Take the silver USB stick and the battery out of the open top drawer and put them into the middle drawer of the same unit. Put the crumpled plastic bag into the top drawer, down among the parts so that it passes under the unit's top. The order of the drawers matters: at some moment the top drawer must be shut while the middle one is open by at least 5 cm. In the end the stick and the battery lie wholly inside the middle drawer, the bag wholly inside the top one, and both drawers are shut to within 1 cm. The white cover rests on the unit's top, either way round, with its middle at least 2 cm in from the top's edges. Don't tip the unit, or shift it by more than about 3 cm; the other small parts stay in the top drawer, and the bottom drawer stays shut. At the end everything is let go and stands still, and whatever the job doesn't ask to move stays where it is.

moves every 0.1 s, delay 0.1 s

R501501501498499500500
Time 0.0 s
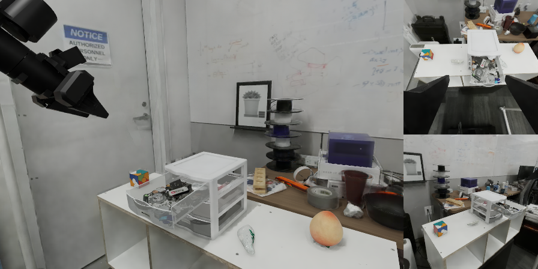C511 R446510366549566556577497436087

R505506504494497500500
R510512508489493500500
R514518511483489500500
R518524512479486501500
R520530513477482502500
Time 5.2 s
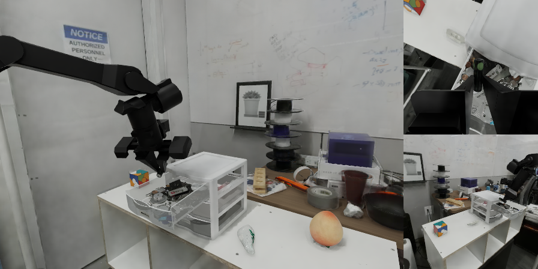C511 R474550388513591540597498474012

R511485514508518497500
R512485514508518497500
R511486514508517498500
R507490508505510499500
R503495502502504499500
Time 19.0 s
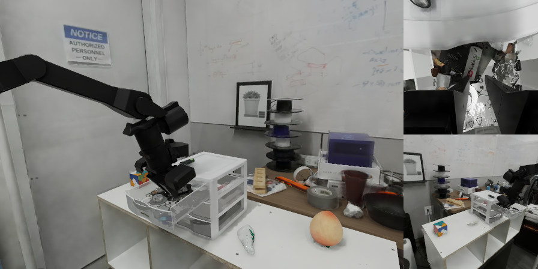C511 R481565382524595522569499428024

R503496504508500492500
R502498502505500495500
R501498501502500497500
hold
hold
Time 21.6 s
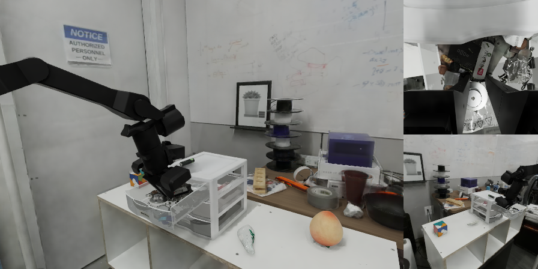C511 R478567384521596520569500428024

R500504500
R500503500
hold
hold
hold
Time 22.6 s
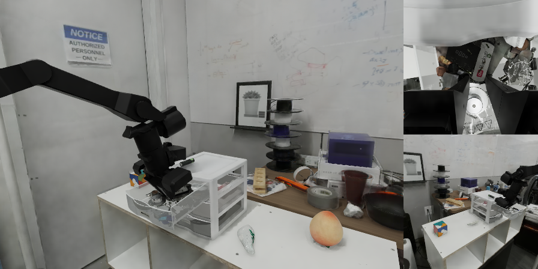C511 R479568384521596519569500428024

R503500497
R503500496
R502499496
R503499497
R502499498
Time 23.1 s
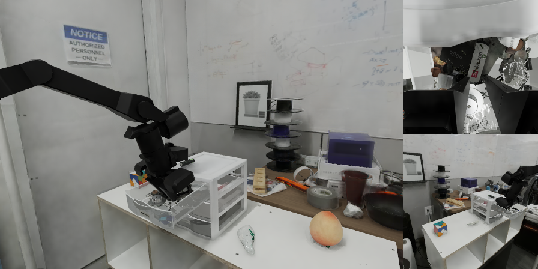C511 R480568382521596519569500428024

R503500497
R502500498
R502500497
R502499498
R502499498
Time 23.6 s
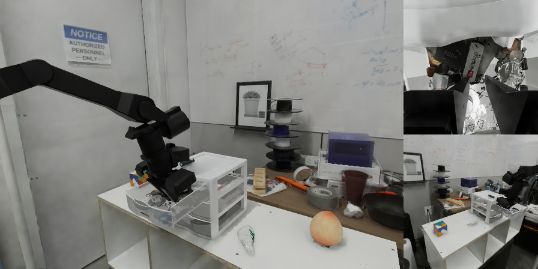C511 R481568381521596519569499428024

hold
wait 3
R498500501
R497500502
R497500502
R497499503
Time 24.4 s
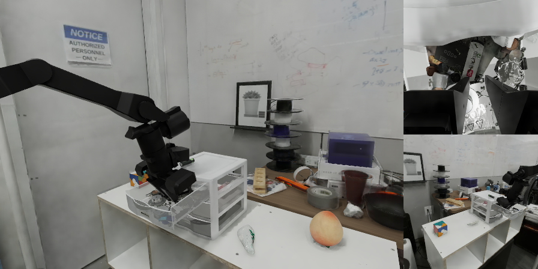C511 R481568381521596519569499428024

R497499503
R497500503
R497499504
R498499502
R500500502
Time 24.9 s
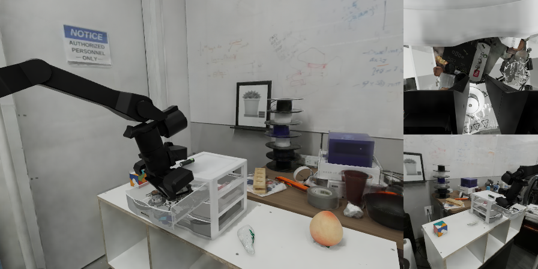C511 R479567383521596520570500428024

R500500502
R502499502
R503499502
R504500502
R504500502
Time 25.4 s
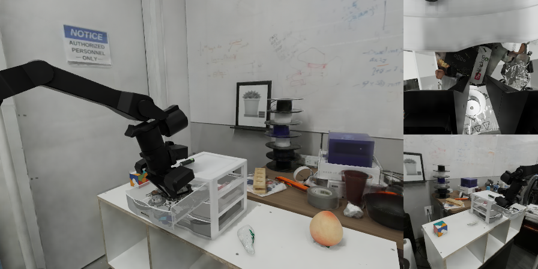C511 R480567384521596520569500428024

R504500502
R503500502
R503500500
R503500500
R504500498
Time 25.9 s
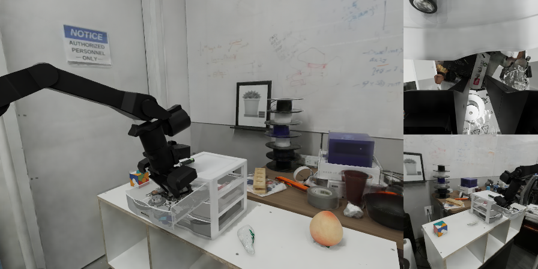C511 R482567385521596519569500428024

R503500497
R502501497
R502500497
R502500496
R502500497
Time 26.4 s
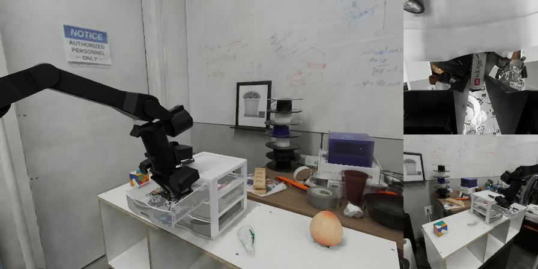C511 R483567384521596519569499428024

hold
hold
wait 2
R501500501504500497500
R503500503508500492500
R503500504510500489500
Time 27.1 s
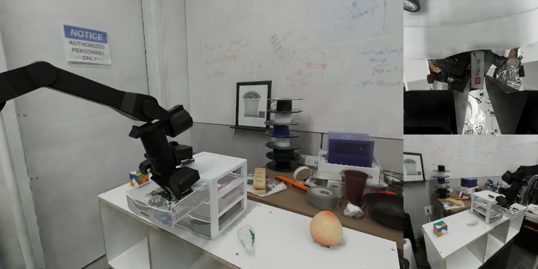C511 R483567383524595522569500428024

R503500503510500489500
R502500502506500494485
R501500501502500498485
R500499500500500500492
R500501499500500500494
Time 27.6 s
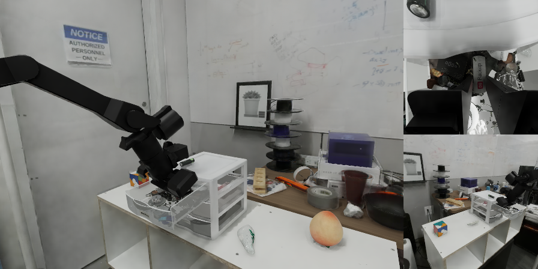C511 R485567384534588532569500428015

R501500500500500500494
R500500500500500500494
R496491496
R491483491
R486471487
R483466484501498499490
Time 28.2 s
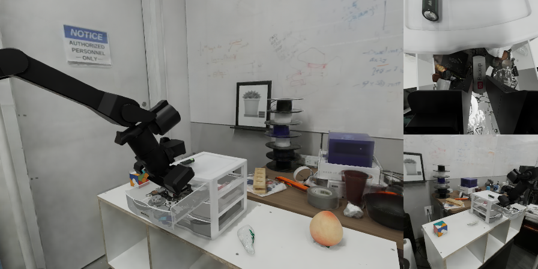C511 R482562382534588532569500428015

R497463496503496497490
R512463510505495495490
R523465520507495493490
R526470523507495493490
R516484514504497496490
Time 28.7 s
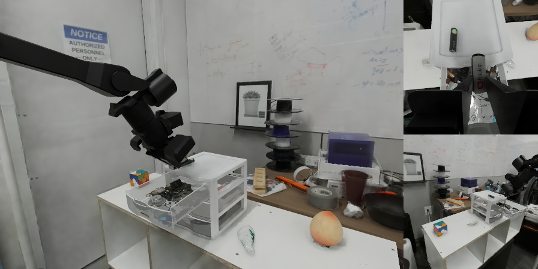C511 R486544385538583541574500433015

R506495504
R501501499
hold
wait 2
R504502504
R509504506499501501490
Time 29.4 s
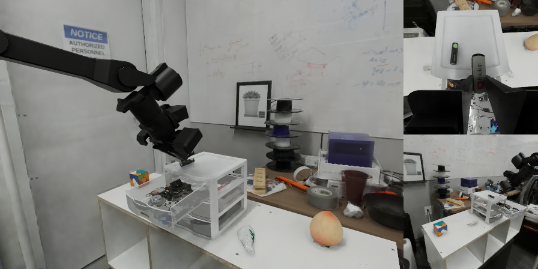C511 R489542388539581544575499434015

R512505507
R510505506
R510505506499501501490
R511505507
R512505507499502501490
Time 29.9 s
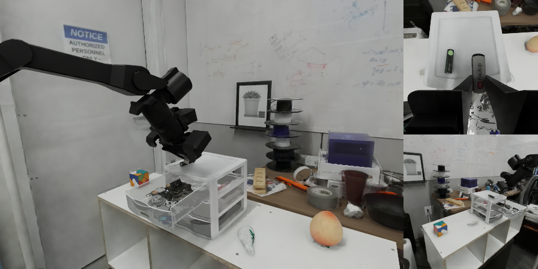C511 R494545391538582543575500434015

R512505507
R512506506
R508504504
R506507503
R505511504500501501490
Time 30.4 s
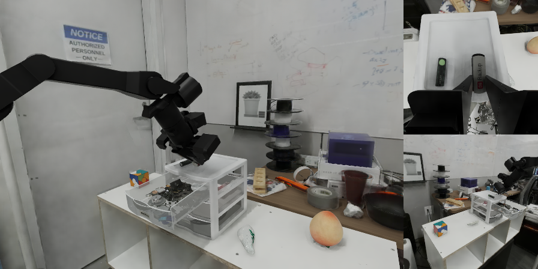C511 R499548394538583541573499432015

R504510503
R502506501
R501503500
R500502500500500500514
R500501500499500500513
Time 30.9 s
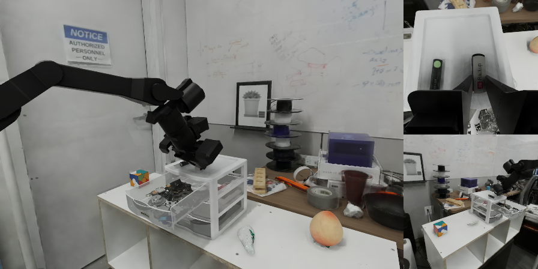C511 R500551395538583541573500432016

R500500500500500500511
hold
hold
hold
hold
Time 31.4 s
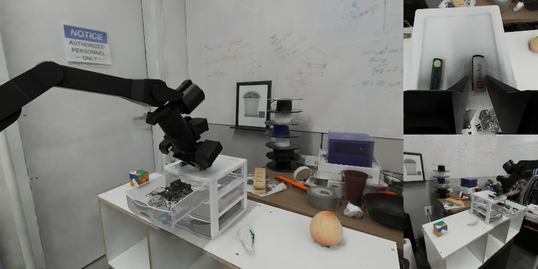C511 R500551395538583541573500432026

R498491493500501499539
R495482487500501499540
R501475474502503497525
R507473466504505496500
R512475460505507495500
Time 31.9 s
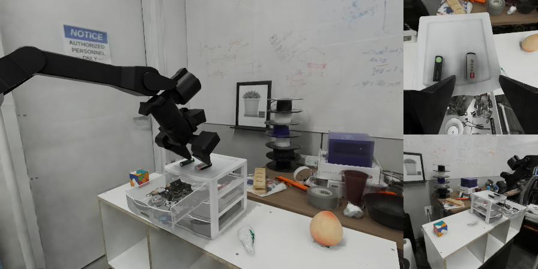C511 R500544388541581541571499430067

R511473461506506495500
R511473462505506495500
R511473461505506495500
R507484477503504497500
R502494493
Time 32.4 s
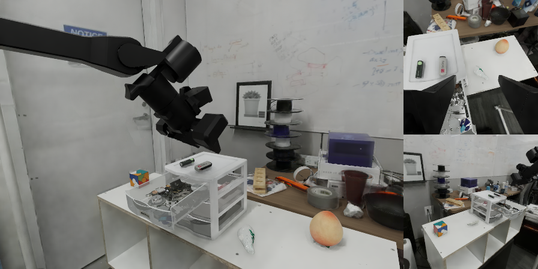C511 R507530367554573542562500421065

R498500502
hold
hold
hold
hold
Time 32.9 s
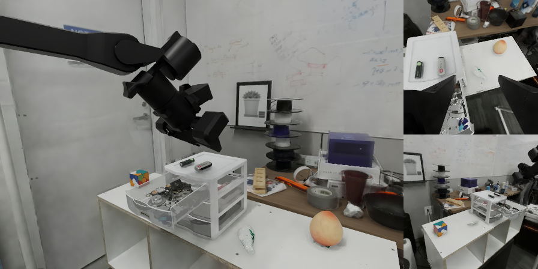C511 R506530368553573543563500422065

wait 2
R504506500499498500500
R514520500496494500500
R527539499493489500500
R536558496491484500500
R539571492492480499500
R538579487492479499500
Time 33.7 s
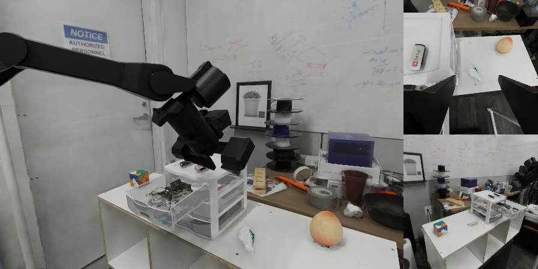C511 R517548367545578544575494434065

R532580485493480499500
R524573483495482498500
R516559486497485498500
R509537491499491499500
R504513496500497500500
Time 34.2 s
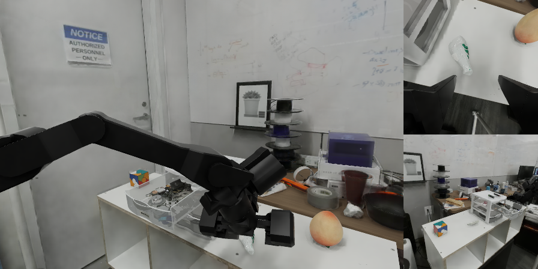C511 R529584359532581549591488461065

hold
hold
hold
hold
R497500505500498500500
R493501510
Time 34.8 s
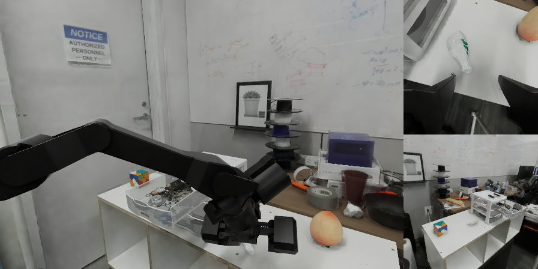C511 R529585359531581549592488462065

R492500513500497500500
R492501513
R494501510500498500500
R497505507
R500510507
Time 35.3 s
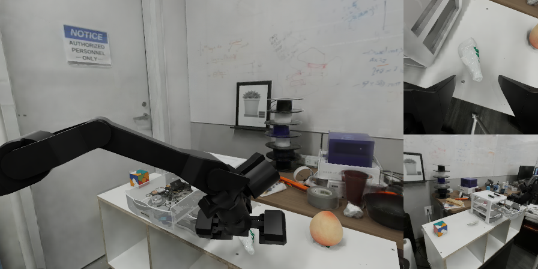C511 R526586365529581551593488466065

R500513508500499500500
R501514509
R501509506
R501507503
R502508503
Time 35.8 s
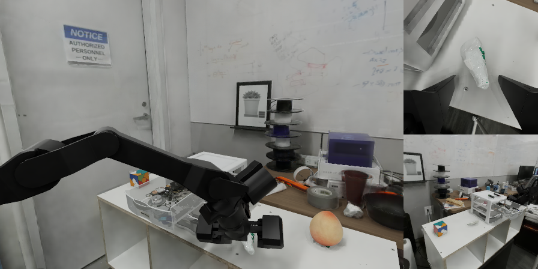C511 R526591368528581551594488468065

R503508503
R502509503
R501505502500500500495
R501503501500500500495
R500503500500500500492
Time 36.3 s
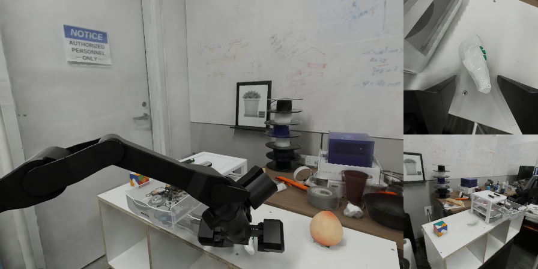C511 R527594369529581551594488467057

R500501500500500500492
R499502500500500500495
R500502500500500500492
R499502500500500500492
R500502499500500500492
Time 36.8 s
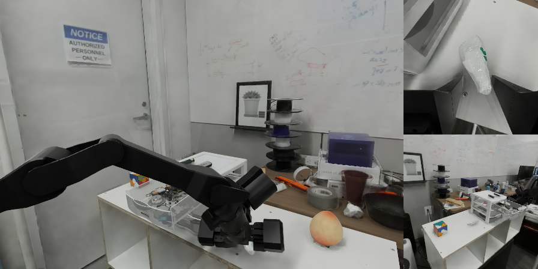C511 R526594370529581552594487468034

R500501499500500501492
R499501500500500501492
R500500499500500500492
R500501499500500500492
R500500501500500500492
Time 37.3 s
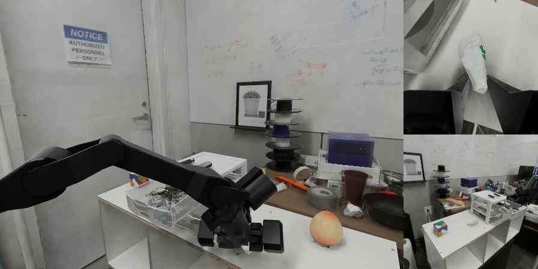C511 R526595370528581552594488468025

R501499500500500500492
R500500500500500500495
R500500500500500500495
R499488493500501500506
R499475488500502500500
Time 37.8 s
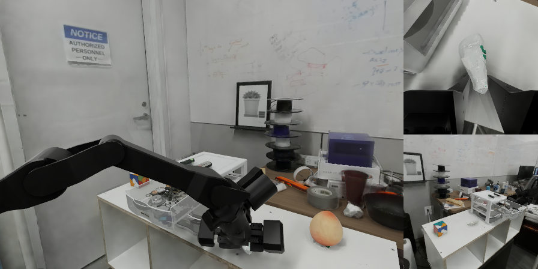C511 R526594369528581551594488467024

R495462480500507500500
R492454475500511500500
R489451478500512500500
R491448483500511500500
R489447487501511500500
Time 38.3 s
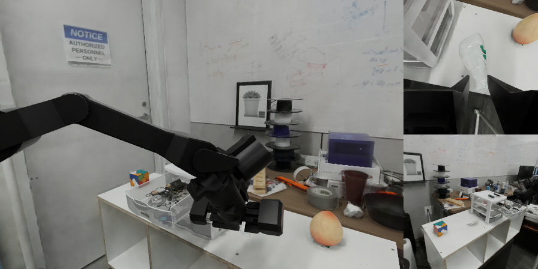C511 R523571359536581546587488453024

R487447490501511500500
R479451499500510500500
R472455507500510500500
R467459514500509500500
R465461515501509501500
